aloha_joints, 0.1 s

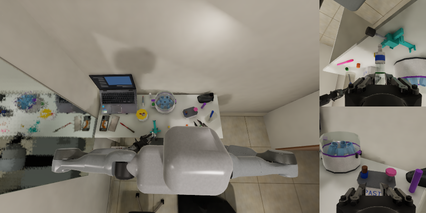R joints -56 5 -49 118 44 31 31, 341 -247 134, 82 38 -43, 44 -89 5, 34. L joints 52 -8 59 -127 151 16 24, 213 120 145, 56 -63 -53, 74 68 -3, 24. Camera 29 41 1296, 36 2 -93, 2 -100 -2
[0.915, -0.133, 1.024, -2.210, 2.628, 0.279, 0.412, 0.27, -0.986, 0.087, -0.856, 2.059, 0.768, 0.542, 0.536, 0.38]

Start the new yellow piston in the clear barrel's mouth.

[0.915, -0.133, 1.024, -2.210, 2.628, 0.279, 0.412, 0.00, -0.957, 0.112, -0.849, 2.049, 0.756, 0.466, 0.434, 0.39]
